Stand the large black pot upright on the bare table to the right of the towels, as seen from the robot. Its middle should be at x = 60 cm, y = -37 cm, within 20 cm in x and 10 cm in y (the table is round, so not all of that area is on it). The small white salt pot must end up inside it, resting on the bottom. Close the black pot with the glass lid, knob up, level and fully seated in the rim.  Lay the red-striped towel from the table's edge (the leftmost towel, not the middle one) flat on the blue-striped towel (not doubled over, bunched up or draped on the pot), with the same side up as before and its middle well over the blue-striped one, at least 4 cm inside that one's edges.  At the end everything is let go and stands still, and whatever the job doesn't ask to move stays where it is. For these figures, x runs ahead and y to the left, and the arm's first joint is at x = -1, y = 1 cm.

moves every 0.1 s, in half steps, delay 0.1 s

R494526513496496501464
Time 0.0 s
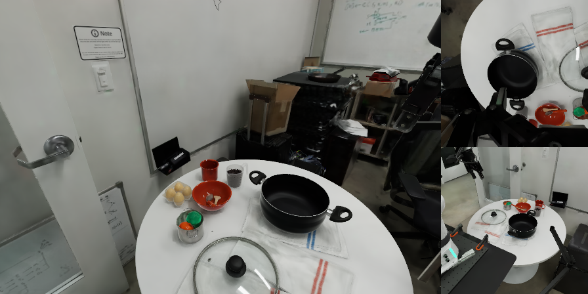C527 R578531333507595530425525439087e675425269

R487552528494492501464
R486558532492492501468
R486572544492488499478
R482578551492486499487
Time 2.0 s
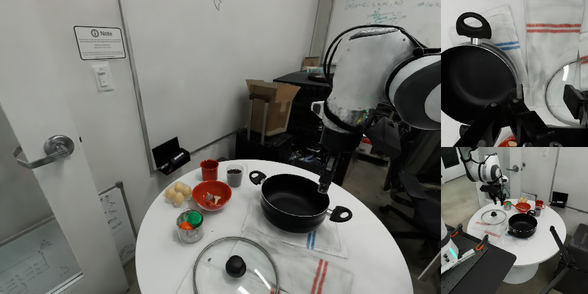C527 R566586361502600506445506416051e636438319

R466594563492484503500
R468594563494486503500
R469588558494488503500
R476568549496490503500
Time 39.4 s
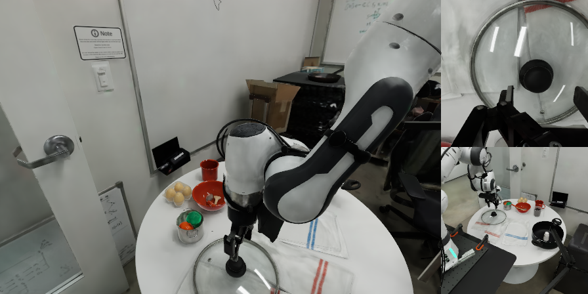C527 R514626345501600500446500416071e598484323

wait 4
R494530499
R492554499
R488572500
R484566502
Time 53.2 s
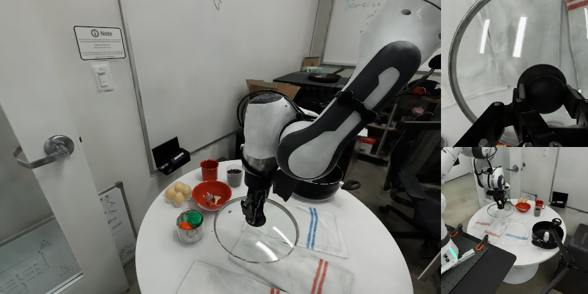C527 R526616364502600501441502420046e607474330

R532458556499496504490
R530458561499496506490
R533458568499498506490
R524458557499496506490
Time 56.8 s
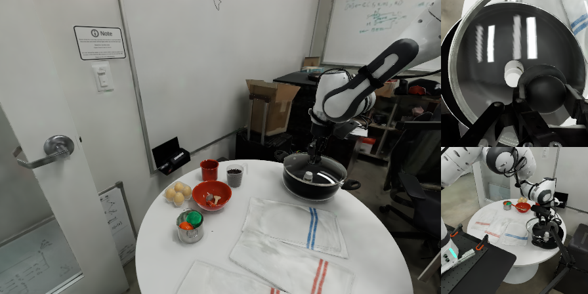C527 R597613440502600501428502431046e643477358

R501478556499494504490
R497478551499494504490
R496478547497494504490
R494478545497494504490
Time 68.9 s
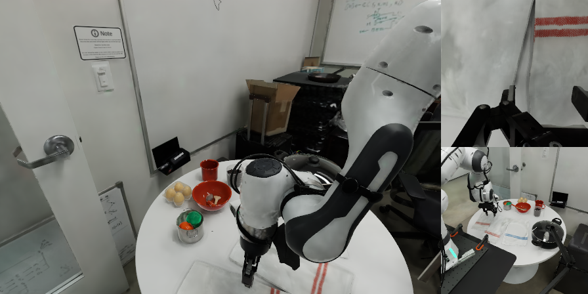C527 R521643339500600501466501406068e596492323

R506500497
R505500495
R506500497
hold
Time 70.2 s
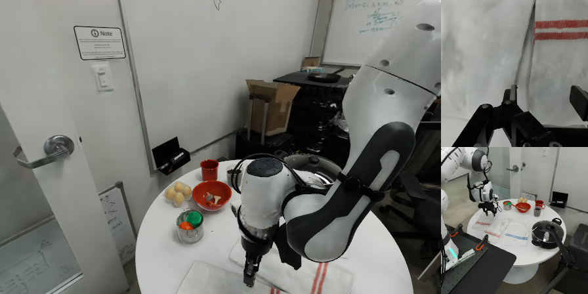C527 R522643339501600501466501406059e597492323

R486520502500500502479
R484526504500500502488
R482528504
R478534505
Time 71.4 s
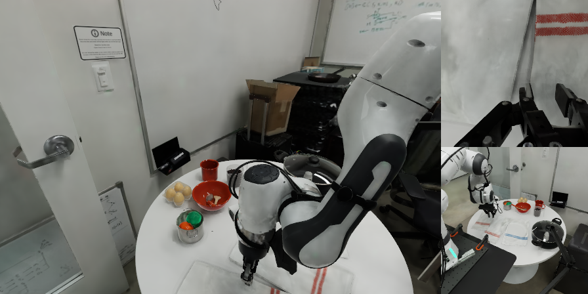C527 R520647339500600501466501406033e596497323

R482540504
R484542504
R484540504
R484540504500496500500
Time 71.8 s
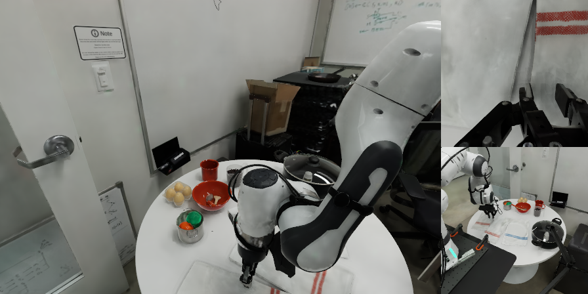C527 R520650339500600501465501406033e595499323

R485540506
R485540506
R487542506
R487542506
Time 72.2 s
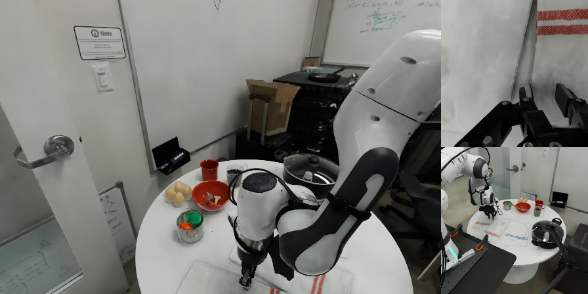C527 R520652339500600501465501406033e595502323

R486540504
R486534504
R500500500500500500500
R500500500
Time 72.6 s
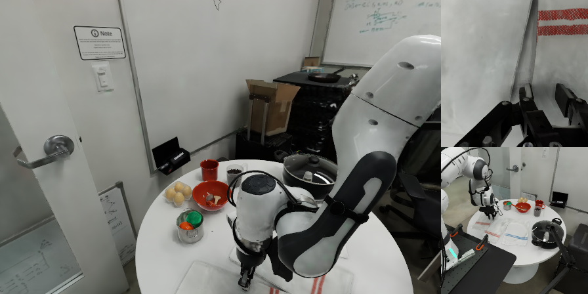C527 R519654339500600501465501406033e595503323

hold
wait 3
R502504500500500500466
R502506498500500500466
R502506498500500500470
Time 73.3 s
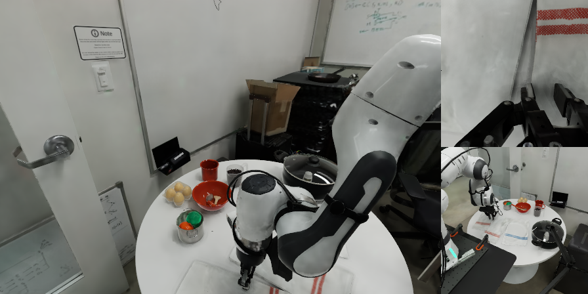C527 R519653339500600501465501406025e595503323

R502506498500500500480
R501506496498500500489
R501506496498500500490
R501506496498500500491
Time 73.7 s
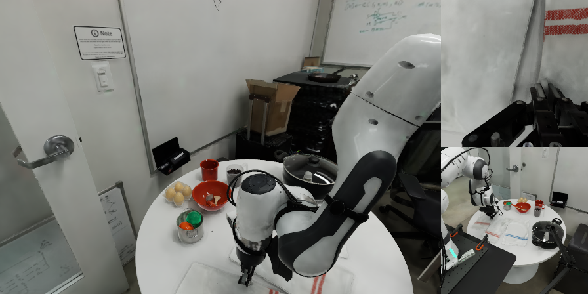C527 R519653340500600501465501406009e595503323

R499506496498500500491
R499506496
R499506496
R499506496
R499506496
R499506496
R499506496
R501474504
R503442510
R523410535
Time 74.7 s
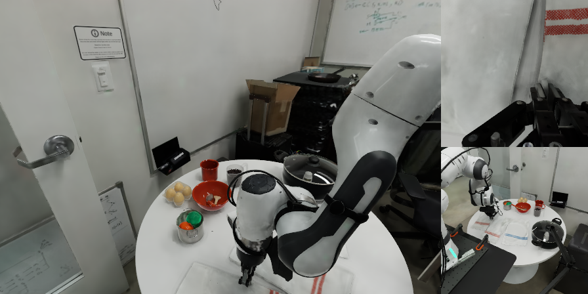C527 R519653339500600501465501406009e595502323

R542382561
R560394577502498500490
R573418581
R581446576
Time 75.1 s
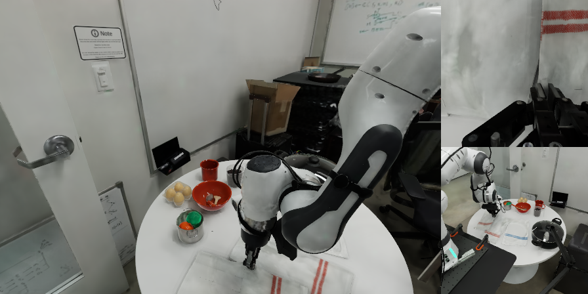C527 R523644348500600501465501406009e598494327

R562466554502496500490
R560474555504494499490
R556474559506492499490
R560472571506492501490
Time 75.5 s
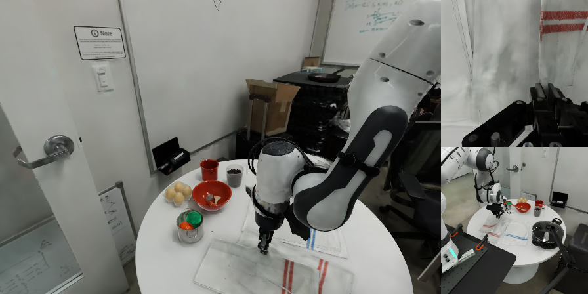C527 R534642356501600500464501407009e603489332

R548470562506494501490
R551470568506494501490
R556470571506494501490
R560470577506492501490
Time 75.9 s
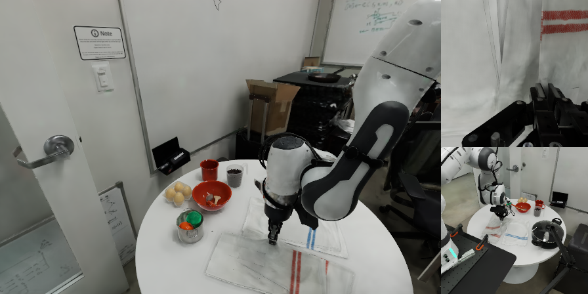C527 R542642364502600501465502406009e606487336

R549470564506492501490
R551470566506492501490
R553470568506492501490
R558472575508492501490
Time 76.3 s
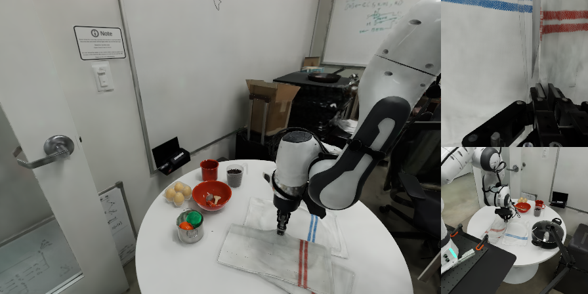C527 R550642373502600502467502406009e610486341

R547472564506494501490
R549474566506494501490
R551474570506494499490
R558476577508492499490
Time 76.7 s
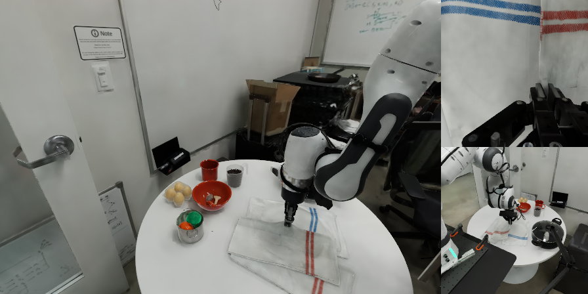C527 R558642382502600503467503406009e615486345

R547476564508492501490
R541488569506494501490
R538500572506494501490
R536510578506494501490
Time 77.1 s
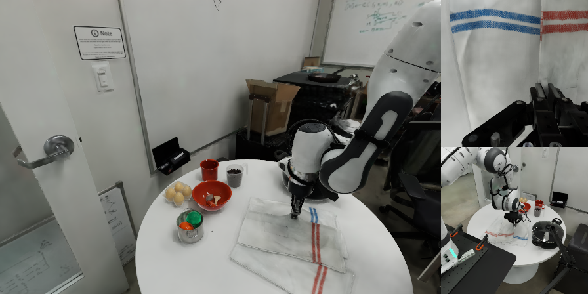C527 R566642391503600504468505405009e619486348

R526514573506494501490
R515524569506494501490
R504530564506494501490
R498532559506494501490
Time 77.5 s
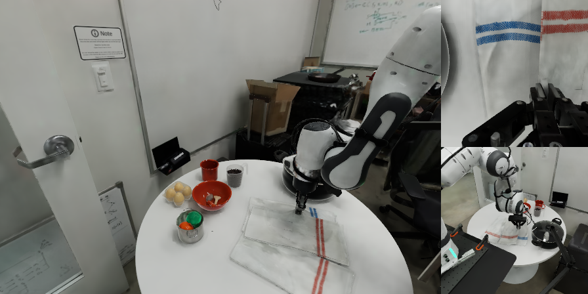C527 R572644398503600504469505405009e622489351

R495528555506494501490
R495524551504496501490
R496518547504496499490
R496512545
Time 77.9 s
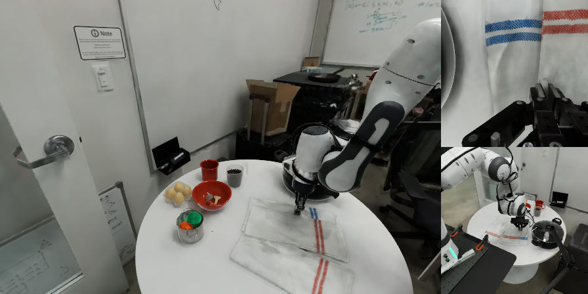C527 R573649402503600505469505405009e623494353

R495510541
R497508539
R497508537
R496504533
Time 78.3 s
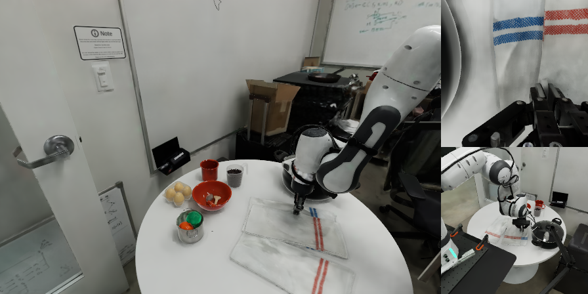C527 R573651405502600506470506405009e624497354

R496500529
R495498525
R495494523
R496494519
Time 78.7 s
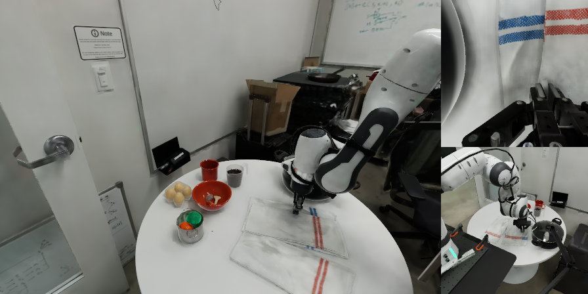C527 R573652407503600506470506405009e624499354

R498498512
R499500506
hold
hold
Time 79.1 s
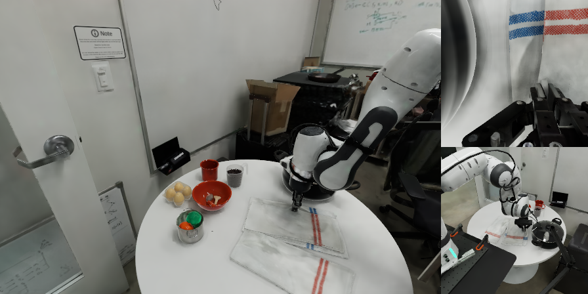C527 R573651409503600506471507405009e625499355

hold
hold
hold
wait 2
R500482498500500500530
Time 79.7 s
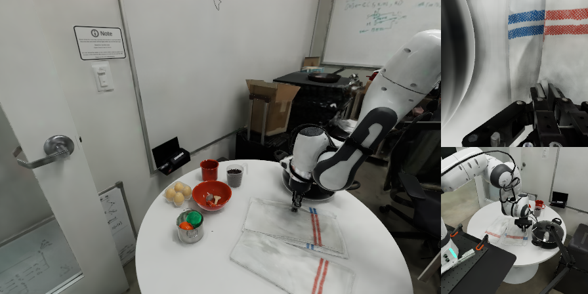C527 R573652409503600506471507404009e625499355

R500466498500500500530
R503430492500500500529
R506396485500500500520
R513366464498500500511
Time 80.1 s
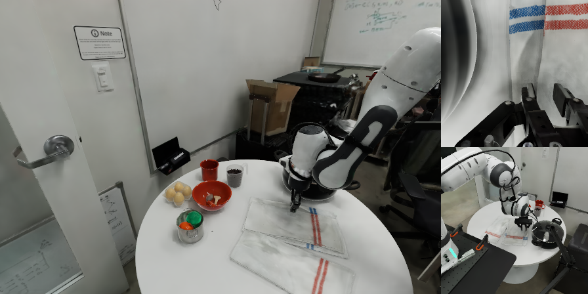C527 R571649409502600507471507404032e625497355

R523350443
R531344425492502499500
R536382433492502497500
R539384428490504497500
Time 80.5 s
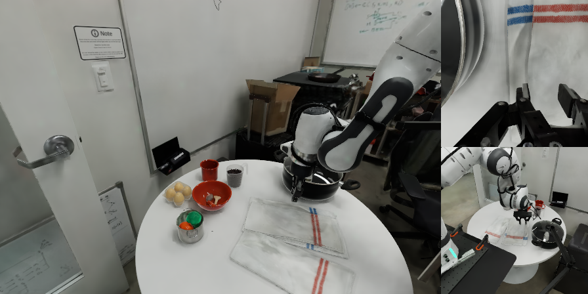C527 R569632406500600506473506404039e627482353

R539382426490504499500
R536370419488504500500
R532396435490504499500
R530426452494504499500
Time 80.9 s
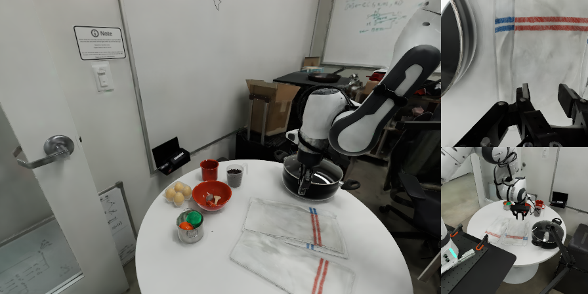C527 R571618399500600502473502404039e632469350

R528458466496504499500
R523480473
R519488477496504501500
R516488482496504501500
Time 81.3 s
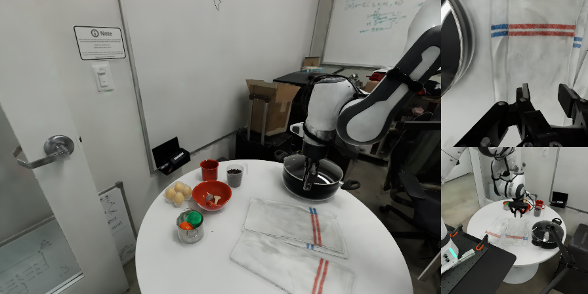C527 R573612395501600501473501404039e635462347

R513486488
R507486495
R502488498
R500494500
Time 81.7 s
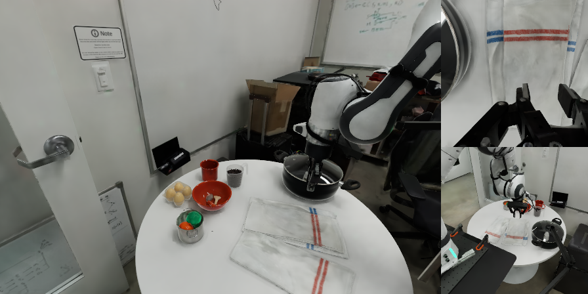C527 R575611393501600500471500404039e636461346

hold
R496504503
R496506503
R496506503
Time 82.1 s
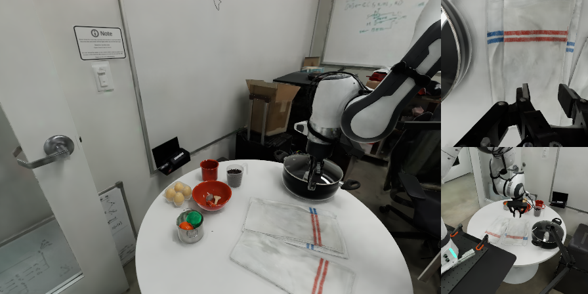C527 R575610393501600500471500404039e636460346

R496506503
R496506503
R496506503
R496506503
R496506503
R496504503
R496504503
R496504503
R496504503
R499502504
R499500504
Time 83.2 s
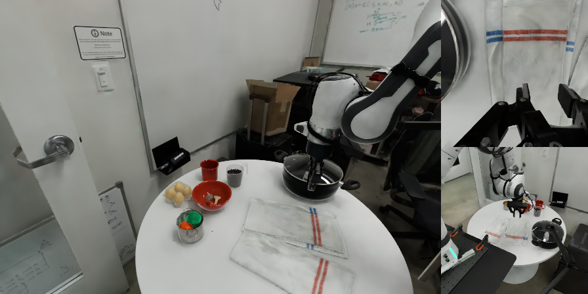C527 R575610393501600500471500404039e636460346

R499500504
R499500504
hold
hold
hold
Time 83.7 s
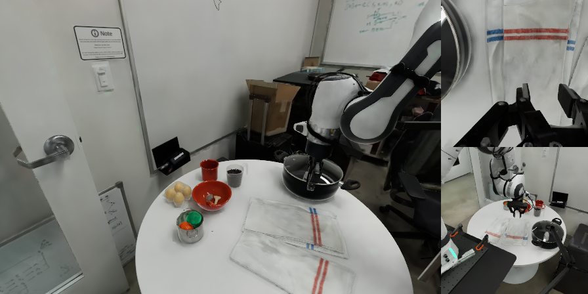C527 R574610393500600500471500404039e636460346

hold
hold
hold
hold
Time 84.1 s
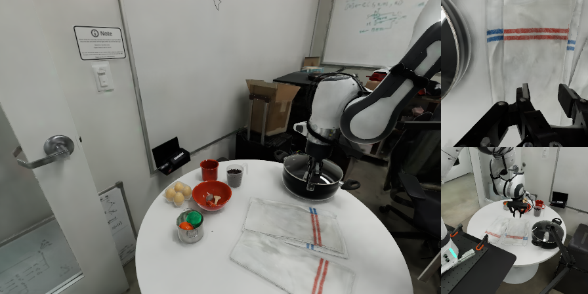C527 R574610393500600500471500404039e636460346

hold
hold
hold
hold
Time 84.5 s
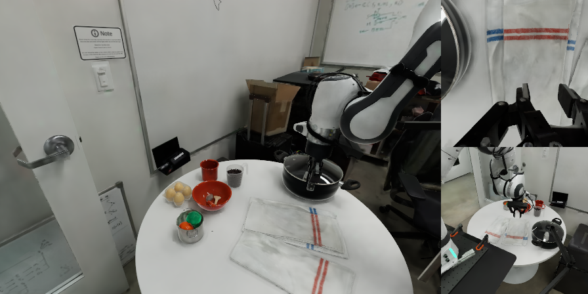C527 R574610393500600500471500404039e636460346

hold
hold
hold
hold
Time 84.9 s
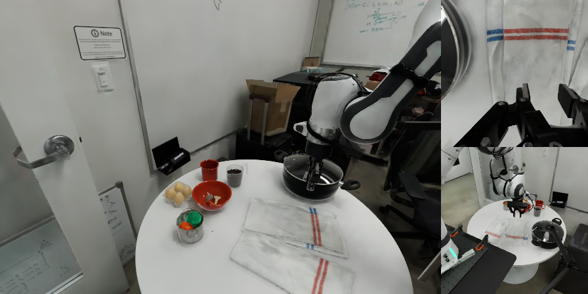C527 R574610393500600500471500404039e636460346

done
